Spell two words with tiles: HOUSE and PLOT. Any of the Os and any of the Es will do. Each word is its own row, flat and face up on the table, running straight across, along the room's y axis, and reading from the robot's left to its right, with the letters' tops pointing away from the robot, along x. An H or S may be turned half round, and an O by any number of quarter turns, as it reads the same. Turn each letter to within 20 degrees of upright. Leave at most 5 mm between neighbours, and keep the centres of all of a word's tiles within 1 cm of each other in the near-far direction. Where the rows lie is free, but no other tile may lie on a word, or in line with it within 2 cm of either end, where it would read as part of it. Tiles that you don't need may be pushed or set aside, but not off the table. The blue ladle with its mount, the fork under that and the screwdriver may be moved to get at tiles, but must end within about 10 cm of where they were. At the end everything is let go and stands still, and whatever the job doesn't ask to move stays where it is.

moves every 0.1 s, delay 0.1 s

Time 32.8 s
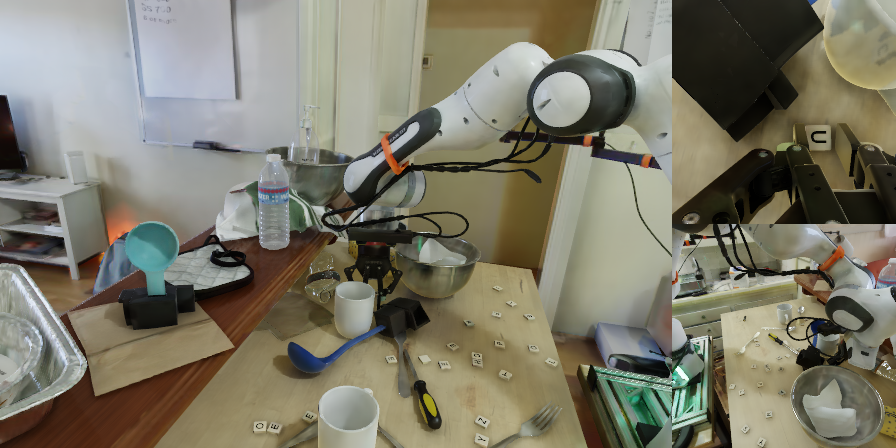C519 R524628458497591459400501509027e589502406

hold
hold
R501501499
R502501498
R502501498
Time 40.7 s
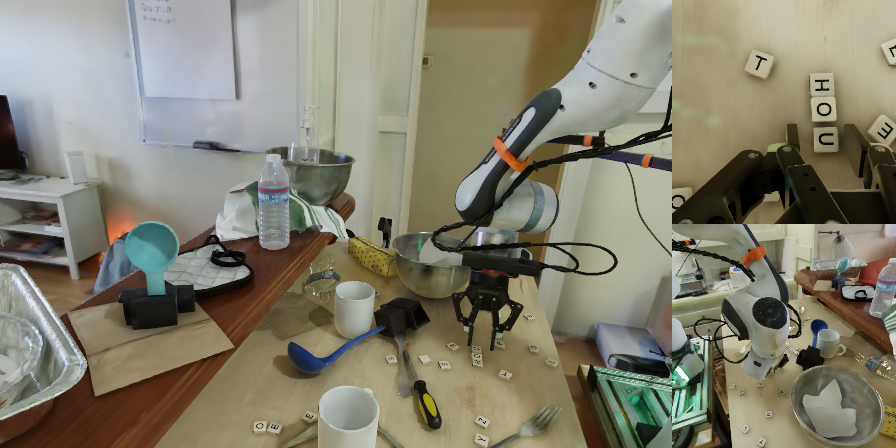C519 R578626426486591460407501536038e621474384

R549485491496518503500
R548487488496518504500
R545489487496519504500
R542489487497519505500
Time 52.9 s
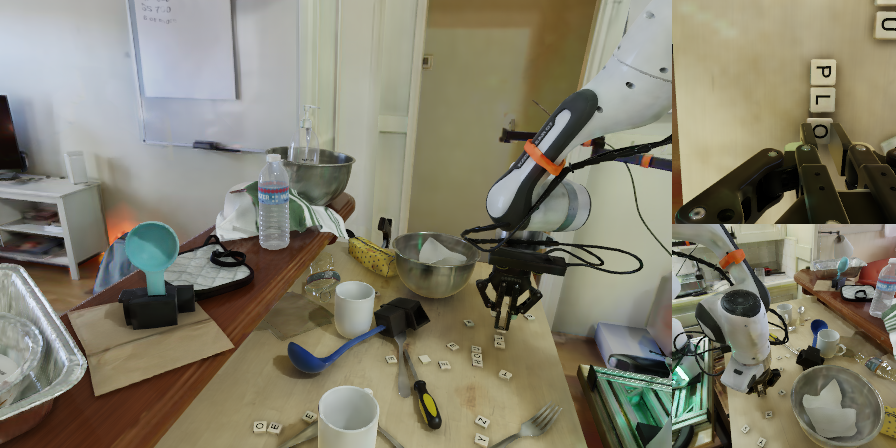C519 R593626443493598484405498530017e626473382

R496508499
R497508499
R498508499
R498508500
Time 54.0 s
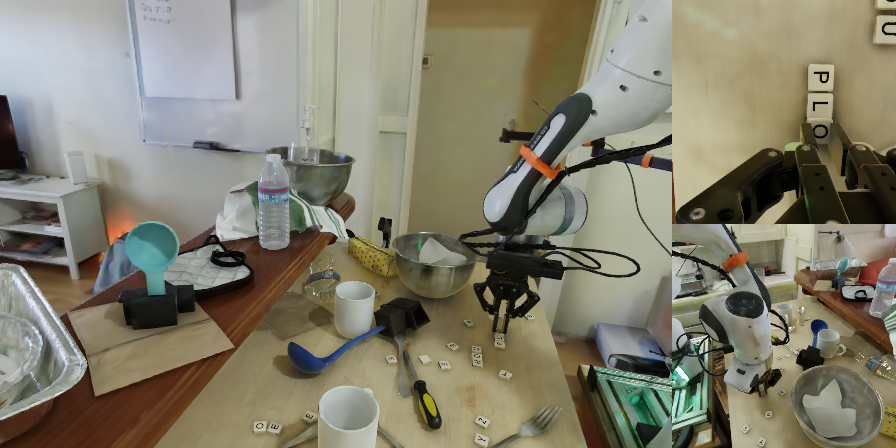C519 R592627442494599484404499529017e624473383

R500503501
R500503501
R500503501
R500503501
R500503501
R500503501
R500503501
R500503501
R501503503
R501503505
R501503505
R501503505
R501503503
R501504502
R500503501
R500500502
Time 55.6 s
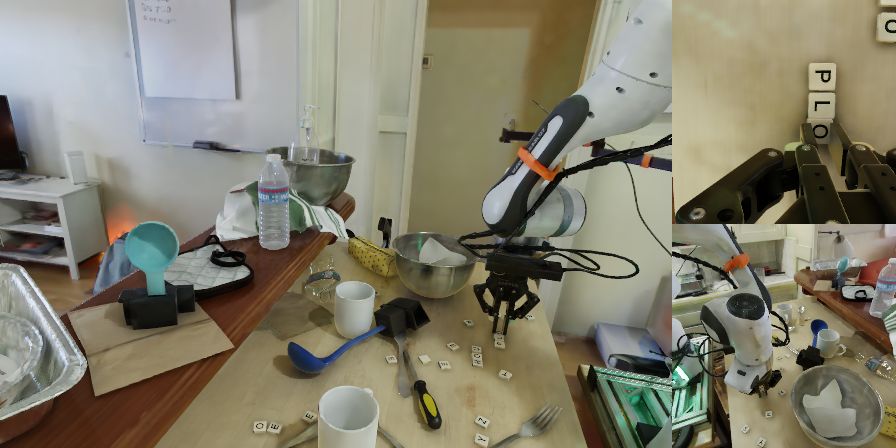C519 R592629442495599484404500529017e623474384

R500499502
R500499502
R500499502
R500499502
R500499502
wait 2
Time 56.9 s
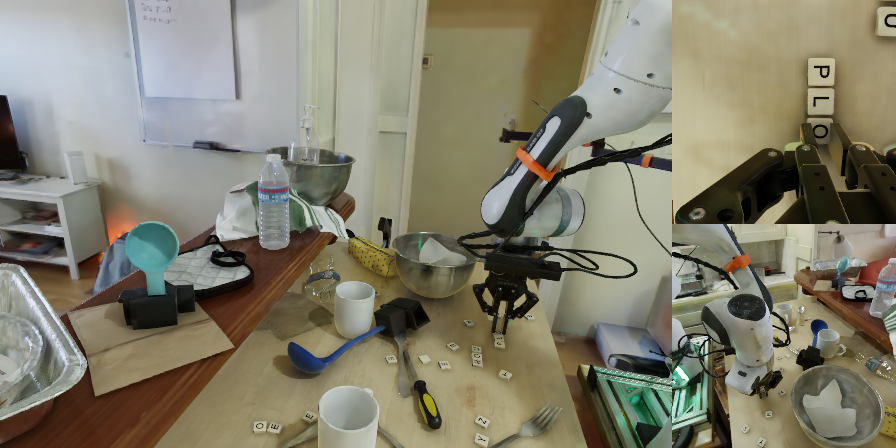C519 R592629443495599484404500529018e623474384

R500499498499500500520
R499499499499500500510
R499492500
R500486501
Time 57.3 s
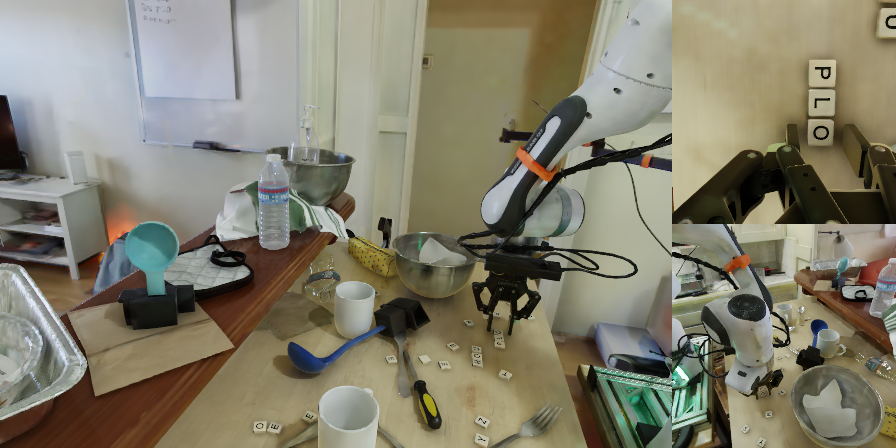C519 R592629443495598483404500529038e623474384

R497482492500489500500
R495479481501479500500
R490480464501464500500
R486483450501453501500
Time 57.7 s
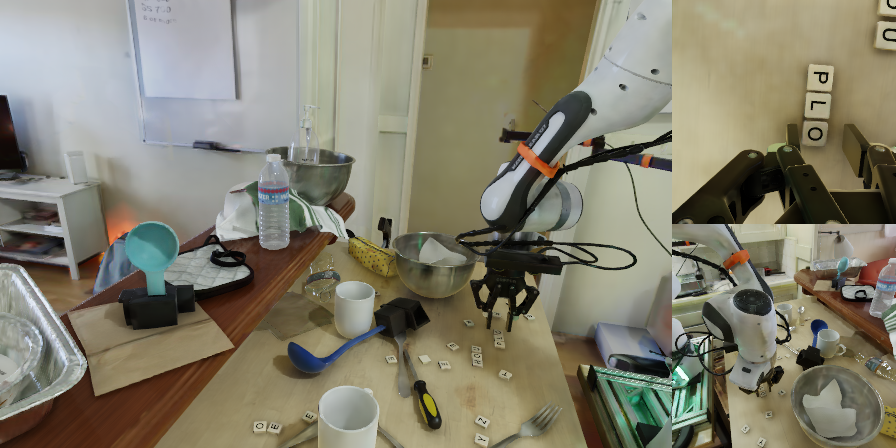C519 R590625440499598482401501514038e625473382

R484488440501447501500
R485491437501445502500
R487494439501446502500
R489495442501448502500
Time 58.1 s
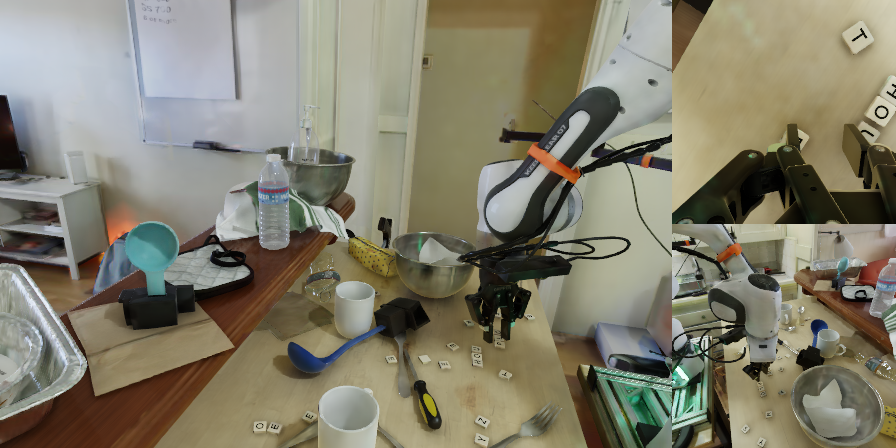C519 R583624424508598483408501461038e627471376

R493499452501455502500
R495503460501462502500
R500508474501474503500
R502512484502484503500
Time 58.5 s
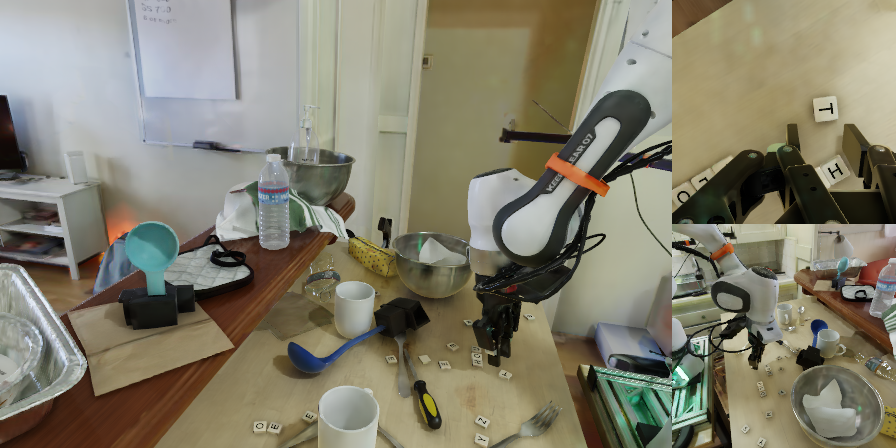C519 R580625411515598486429500429038e628470372

R504511492502491503500
R504510496502494502500
R502508498502495502500
R501506498502496502500
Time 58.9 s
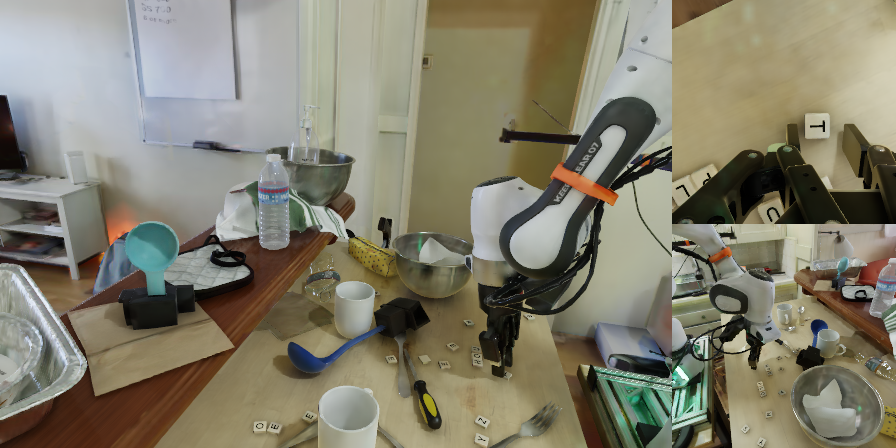C519 R581627410514598486433499426038e627471372

R501505498502496502500
R501503498502497501500
R501503498502497501500
R500502498502497502500
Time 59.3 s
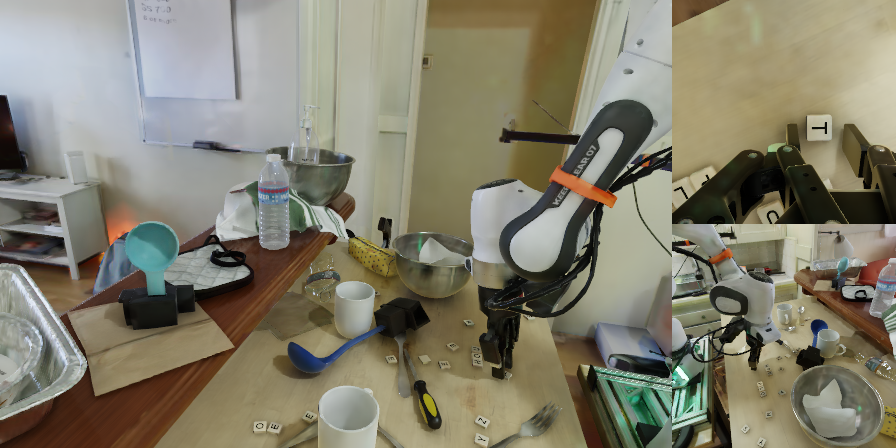C519 R581628410514598487434499425038e626471373

R500502498502497502500
R501502498502497501500
R502501499
hold
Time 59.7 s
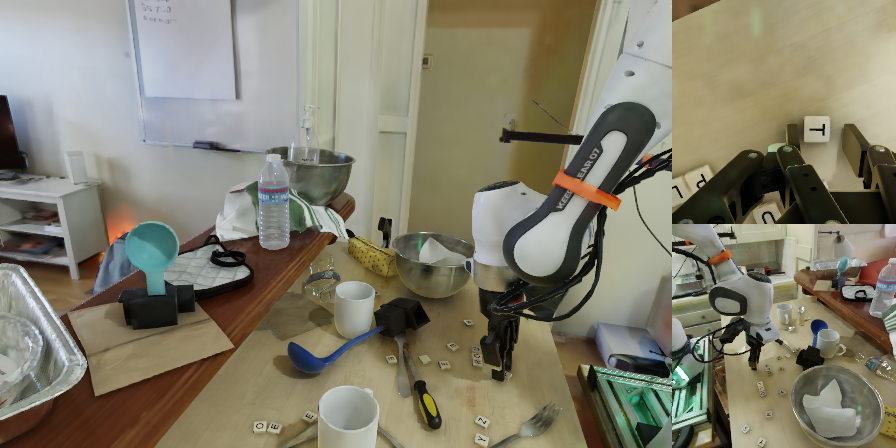C519 R581629409514598489436500423038e626471373

hold
R500498501
R500498501
R500498500
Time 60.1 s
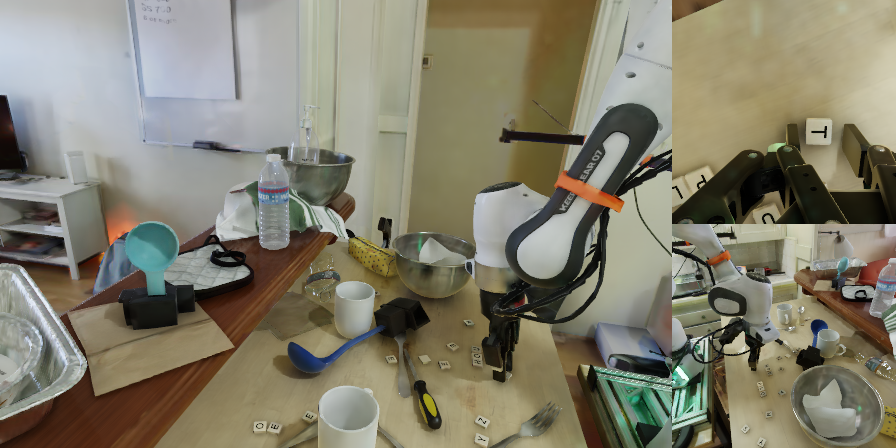C519 R581629409514598489436500423038e626471373

R499498500
R499498500
R500498500
R501498500
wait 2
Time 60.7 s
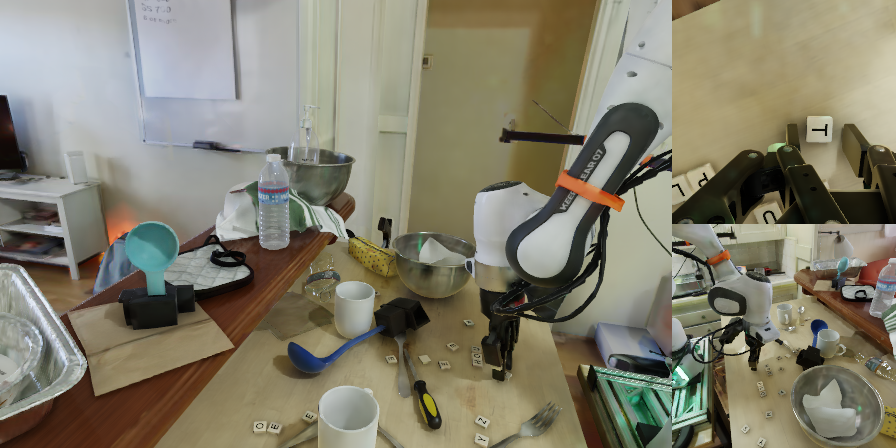C519 R581629410513599489436500423038e627471373

R502500499500501500469
R502500499500501500469
R501500499500501500473
R501500499500501500483
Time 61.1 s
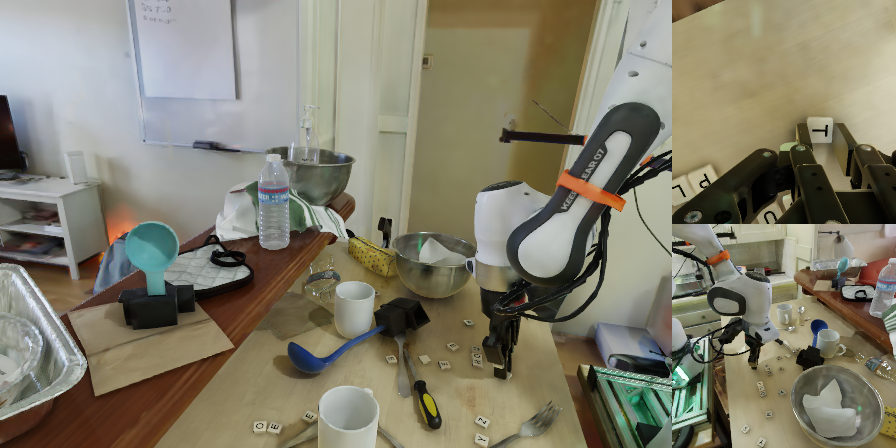C519 R581629409513599489436500423017e627471372

R499492501500501500489
R498483502500501500489
R504472513500509500489
R511464523499517500490
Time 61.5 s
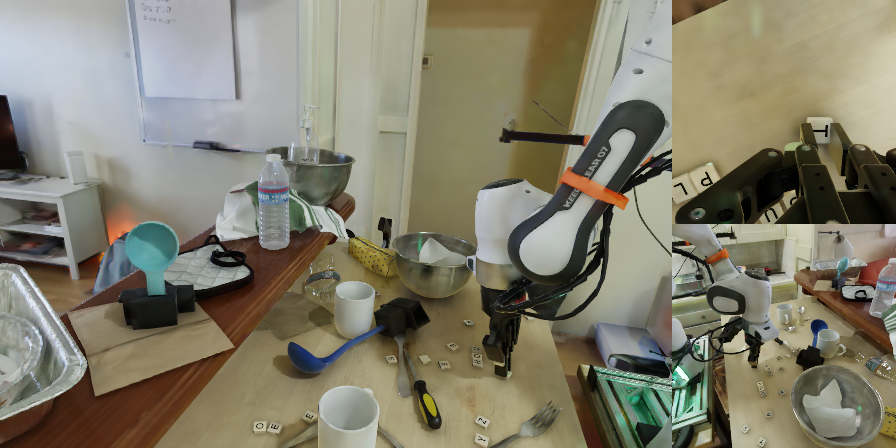C519 R581626410513599489434500425017e631470371

R520467539499529500490
R525474549499537500490
R527485556499543499490
R525493558499546499490
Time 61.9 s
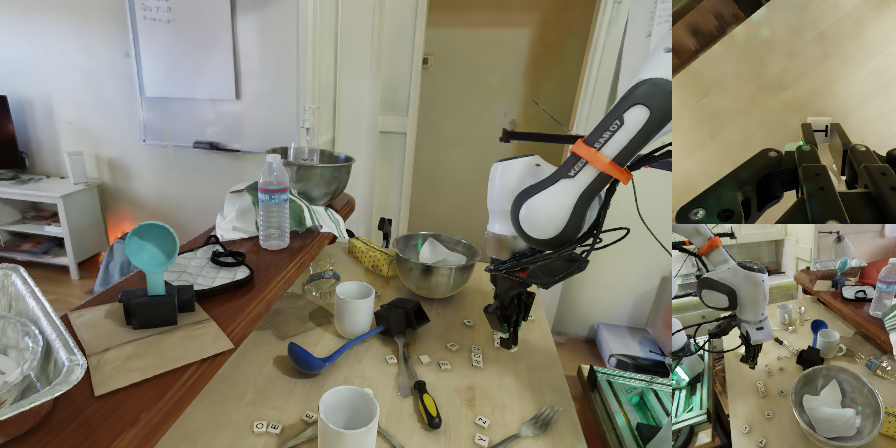C519 R588618422507599486413500452017e638470369

R518502562498550499490
R513510566497553499490
R506523563496548498490
R501535559497543497490
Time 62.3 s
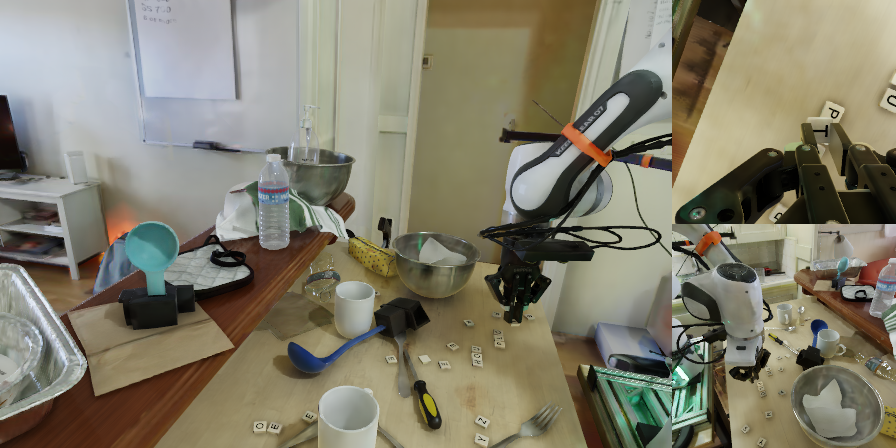C519 R595616438497599484400497502017e636470373

R497538545498530497490
R496537532498520497490
R496529520498511497490
R496522513499506498490
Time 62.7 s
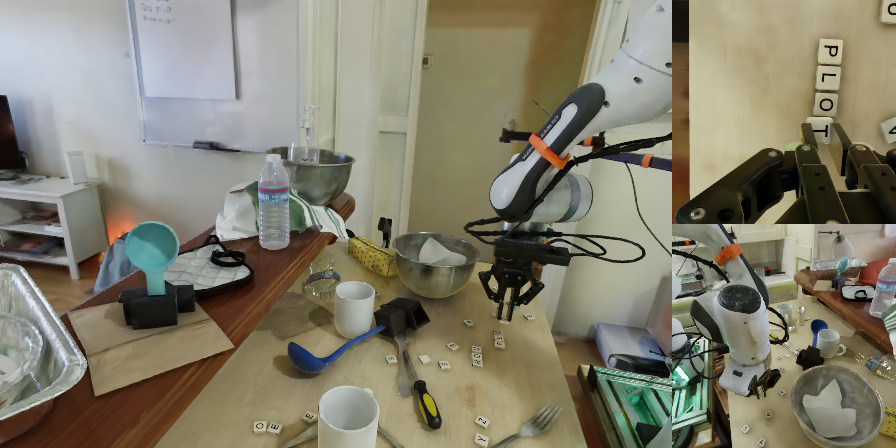C519 R595624447495599484404499527017e627473382

R494515508499503499490
R492512504
R491509502
R491509501
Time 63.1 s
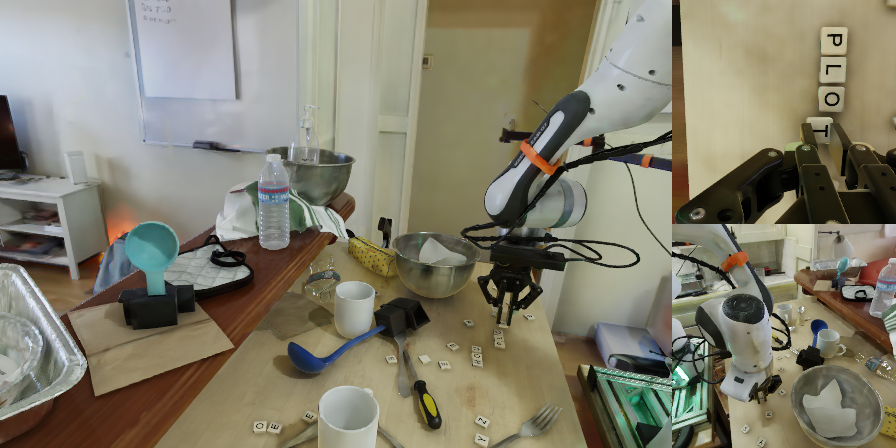C519 R596626448495598483404500528017e624474385

R491508501
R492508502
R493508502
R493508502
R493508502
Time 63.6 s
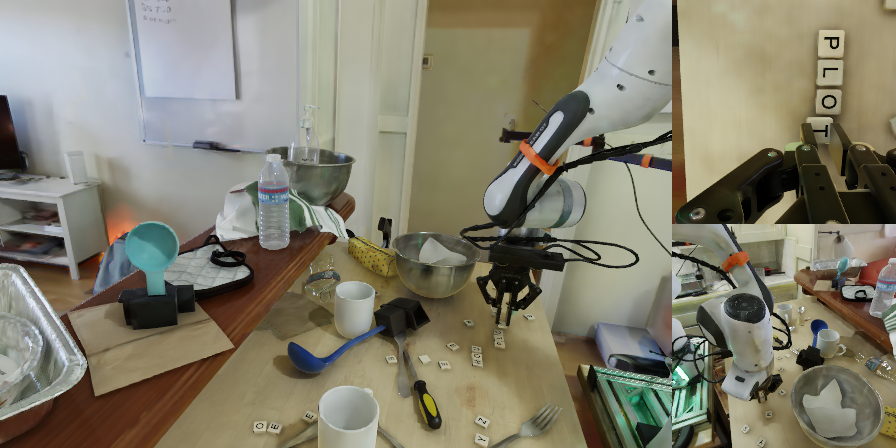C519 R595626447495598483404500529017e624474385

R495508503
R497506503
R498504504
R499503503
